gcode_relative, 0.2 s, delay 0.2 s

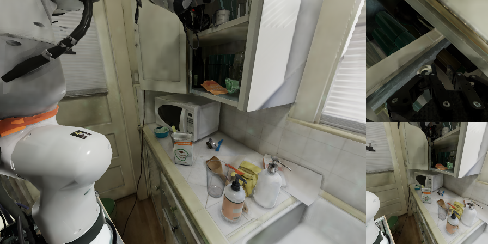R 734 209 709, 83 41 -39, -3 72 69, 28. Camera 16 -365 511, 66 66 -37, 71 -71 0

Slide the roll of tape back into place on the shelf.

G91 G1 X5.7 Y-1.7 Z-1.2 A0.0 B0.0 C0.0 S27.8
